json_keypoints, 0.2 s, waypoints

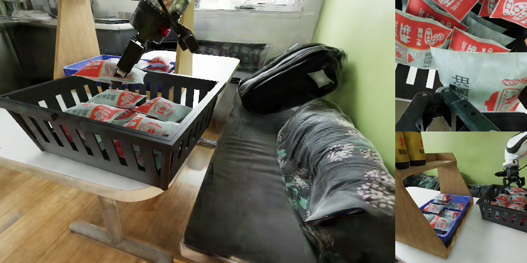R 490 -91 183, -43 38 -82, -67 -74 1, 71. Camera 248 -528 323, 67 54 -51, 65 -76 4
{"arm": {"points": [541.1, -137.0, 281.0, 520.4, -57.6, 182.3, 459.4, -125.2, 182.8]}}

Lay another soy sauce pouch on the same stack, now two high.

{"arm": {"points": [541.6, -136.8, 286.0, 508.2, -71.1, 187.9, 473.6, -108.7, 187.7]}}
